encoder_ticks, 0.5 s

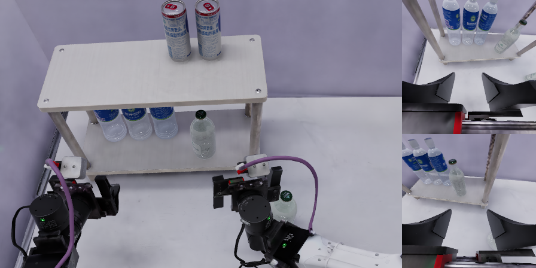R joints 55 88 46 29 40 12, 329 -13 193, 96 24 -16, 23 -97 -7, 88. L joints 4 41 31 -8 12 -4, 291 297 208, 95 -12 -30, -8 -99 14, 67. Camera -122 -5 994, 58 9 -81, 5 -100 -7
2675,3051,2573,2382,2505,2189,88,2097,2517,2399,1961,2180,2005,67

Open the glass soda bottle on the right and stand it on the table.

2666,3429,2735,2738,2505,2047,88,2202,2849,2338,2482,2106,2066,66
